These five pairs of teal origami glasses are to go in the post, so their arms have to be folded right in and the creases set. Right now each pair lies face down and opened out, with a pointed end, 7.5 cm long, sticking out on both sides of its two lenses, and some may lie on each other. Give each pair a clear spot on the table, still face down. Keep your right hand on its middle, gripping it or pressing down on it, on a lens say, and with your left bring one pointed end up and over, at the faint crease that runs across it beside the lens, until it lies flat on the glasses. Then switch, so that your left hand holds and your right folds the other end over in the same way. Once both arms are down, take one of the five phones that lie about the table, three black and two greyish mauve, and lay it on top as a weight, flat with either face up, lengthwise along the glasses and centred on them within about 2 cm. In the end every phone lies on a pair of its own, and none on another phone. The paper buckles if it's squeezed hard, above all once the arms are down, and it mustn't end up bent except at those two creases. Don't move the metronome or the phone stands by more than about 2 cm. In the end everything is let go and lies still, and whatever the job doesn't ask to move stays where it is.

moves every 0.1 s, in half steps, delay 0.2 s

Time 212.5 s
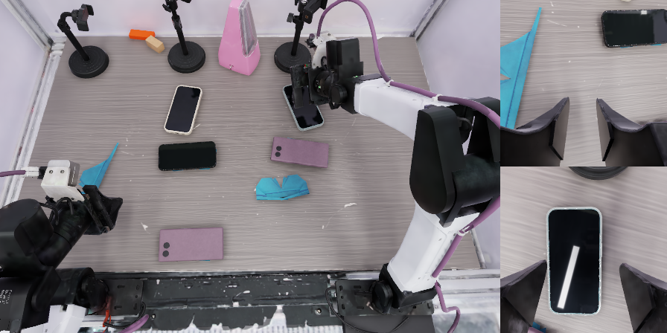C568 R542668368480571568596500529085 L430656292520554582598482488032

R500508500 L480518456502532502500
L497508466508542501500
L498500478518548504500
L472498479522538506500
L479494490524532506500
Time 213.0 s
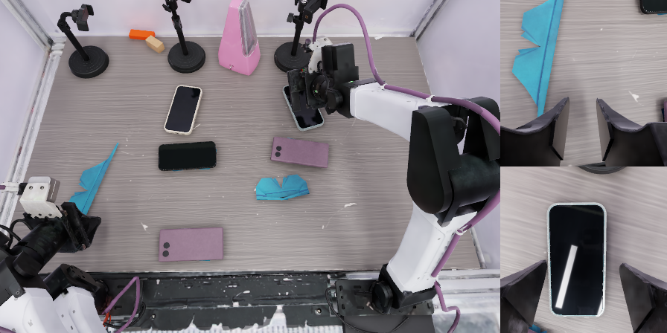C568 R542670368481571568596498529085 L415662283516561577598484491032

L480494498531532515500
L478496504532526521500
L472498503532518519500
L473496505529514515500
L479492508527512513500
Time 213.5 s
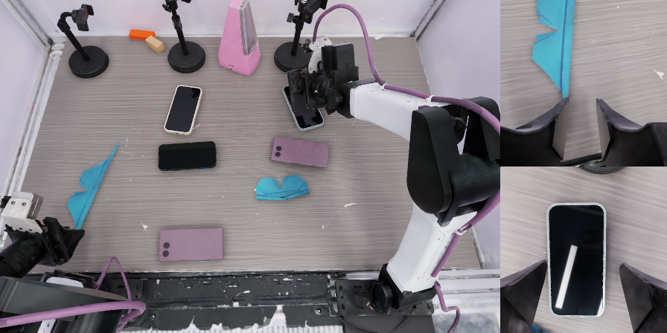C568 R542670368481571568596498529085 L406665278520560578598489483032

L487486513525508510500
L494488518523504510500
L502494518522502506500
L506498519520500502500
L510502517520500498500
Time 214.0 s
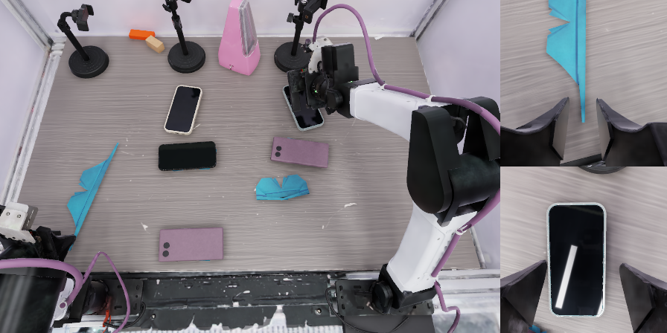C568 R542670368481571568596498529085 L401668277520558579597497477032

L516506518521498494500
L520508518519498492500
L526504519519498492500
L526498519519498492500
L530492519519498490500
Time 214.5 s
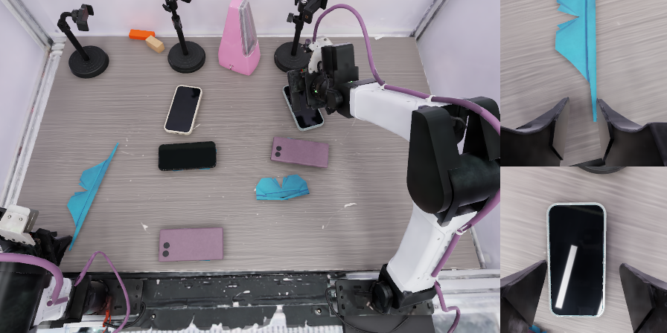C568 R542670368481571568596498529085 L399670277519558579597501477032

L533490517519498488500
L535490517517498488500
L535490517517496486500
L533490517515498485500
L521486514513498489500
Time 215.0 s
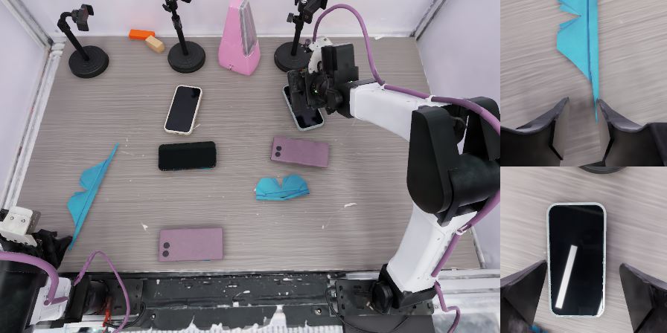C568 R542670368481571568596498529085 L400671277519556581597501477032

L511488511509498493500
L507492507506498497500
L504498502
hold
hold
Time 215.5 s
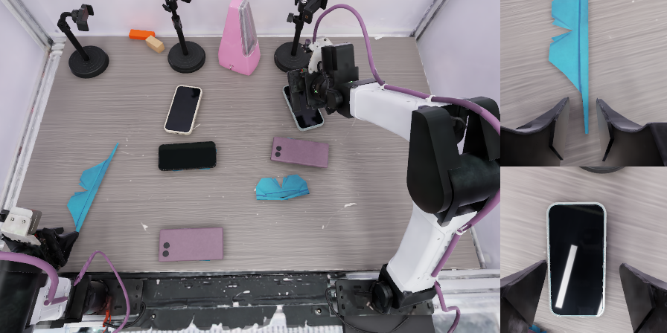C568 R542670368481571568596498529085 L402669279520550584597498478032

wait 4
R494510503
R487518507502498500500
R485524509
R485514511
R483504512506498503500
R483508510
